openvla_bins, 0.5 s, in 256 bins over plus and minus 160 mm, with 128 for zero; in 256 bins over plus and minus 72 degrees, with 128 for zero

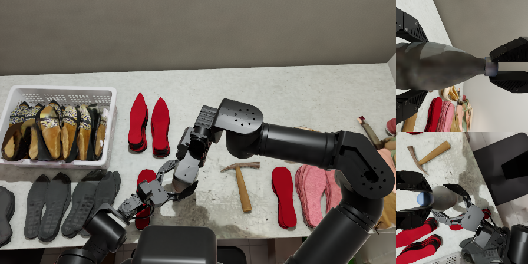R -26 90 916, -13 41 90, -92 -39 4, 30. L -27 138 1050, 78 -48 41, 61 75 -26, 85. Camera 1188, 0 -41 -91

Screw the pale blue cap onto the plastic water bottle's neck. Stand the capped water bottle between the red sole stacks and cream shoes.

128 129 128 123 145 166 0 128 129 129 128 128 128 104
